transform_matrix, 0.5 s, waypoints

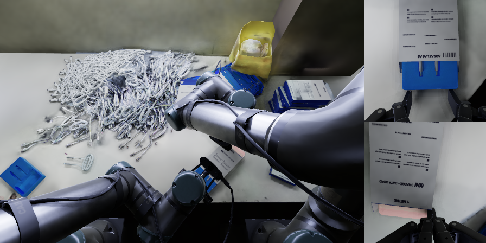R 383 -176 22, 4 -5 -100, 64 77 -1, 1. L 193 -48 16, 16 -17 -97, -72 -69 0, 64. Camera 87 13 757, 46 0 -89, 1 -100 0
right matrix: -0.771 0.636 0.043 0.383 0.634 0.772 -0.052 -0.176 -0.066 -0.013 -0.998 0.022; gripper: 0.001
left matrix: 0.671 -0.725 0.156 0.193 -0.705 -0.689 -0.166 -0.048 0.228 0.002 -0.974 0.016; gripper: 0.064

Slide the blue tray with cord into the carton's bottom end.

right matrix: -0.771 0.635 0.042 0.383 0.634 0.772 -0.051 -0.176 -0.065 -0.013 -0.998 0.022; gripper: 0.000
left matrix: 0.666 -0.724 0.181 0.206 -0.697 -0.690 -0.197 -0.063 0.267 0.005 -0.964 0.015
